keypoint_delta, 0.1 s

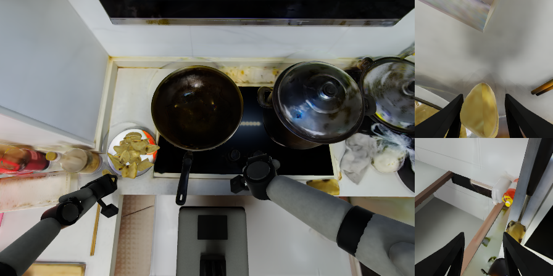R 208 592 -22, 42 77 -47, 3 51 86, 39. L -385 739 20, -2 92 40, -90 16 -40, 42. Camera 763, 0 97 25, 100 0 0

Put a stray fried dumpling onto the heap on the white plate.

R500500500500497496500502504 L500500500505499502495501498
